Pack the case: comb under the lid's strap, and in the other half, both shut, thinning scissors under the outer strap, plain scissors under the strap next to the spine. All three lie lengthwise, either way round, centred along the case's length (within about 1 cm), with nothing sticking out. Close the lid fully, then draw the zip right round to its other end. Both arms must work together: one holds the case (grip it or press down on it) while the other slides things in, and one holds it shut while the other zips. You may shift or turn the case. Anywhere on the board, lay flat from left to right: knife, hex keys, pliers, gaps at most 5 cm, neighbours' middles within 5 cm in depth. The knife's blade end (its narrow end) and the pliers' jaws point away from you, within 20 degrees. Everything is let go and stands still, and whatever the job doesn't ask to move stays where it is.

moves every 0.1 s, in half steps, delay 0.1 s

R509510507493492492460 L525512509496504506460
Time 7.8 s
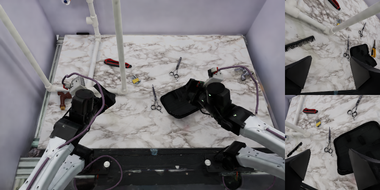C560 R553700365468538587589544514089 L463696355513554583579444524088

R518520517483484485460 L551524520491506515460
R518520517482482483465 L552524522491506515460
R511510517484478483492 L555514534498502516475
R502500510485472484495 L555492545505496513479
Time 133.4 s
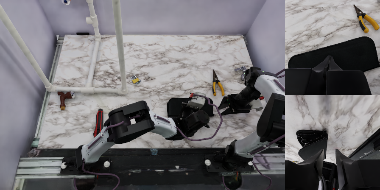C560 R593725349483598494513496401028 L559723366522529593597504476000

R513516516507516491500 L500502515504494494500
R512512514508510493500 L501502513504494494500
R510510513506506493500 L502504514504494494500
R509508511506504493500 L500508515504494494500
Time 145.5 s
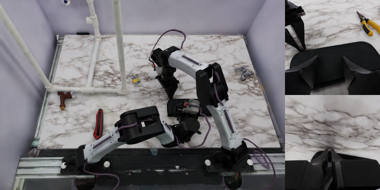C560 R545740382508599492587497550009 L558729367520514597598498480055

R459498480498442501492 L501520493496504506500
R465498471498442501492 L501520493496504506500
R466498464496442501492 L501520491496504506500
R474500457496440501492 L501520493496504506500
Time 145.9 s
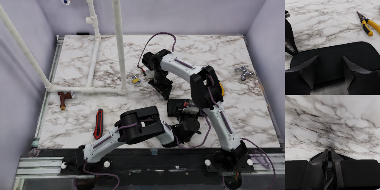C560 R539739381511599495570496571009 L558729367520514597598498480055

R481500452496440501492 L501520493496504506500
R487498447496442501492 L501520493496504506500
R490496448497442503492 L501520493496504506500
R493496451497442503492 L501520493496504506500
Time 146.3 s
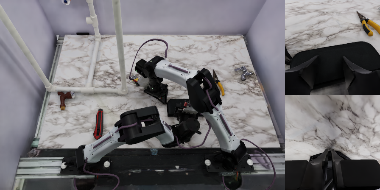C560 R536740376513599496548497588009 L558729367520514597598498480055

R493498451499442503492 L501520493496504506500
R494498453499442503492 L501520493496504506500
R496498452500442504492 L501520493496504506500
R497498454500446504492 L501520493496504506500
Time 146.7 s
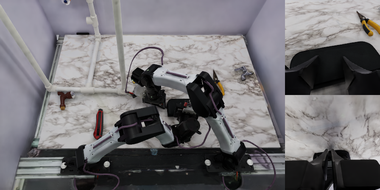C560 R534740370514599499522497597009 L558729367520514597598498480055

R500496457500452504492 L501520493496504506500
R499496466500462504492 L501520493496504506500
R499496470499476503492 L501520493496504506500
R500496472497486503492 L501520493496504506500
